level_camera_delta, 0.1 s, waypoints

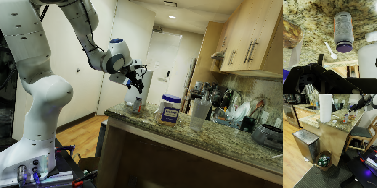R 5 188 1025, 42 73 53, -79 0 62, 88. Camera 339, 4 19 98, 97 -23 0

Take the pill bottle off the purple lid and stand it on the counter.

R498501496498501501499
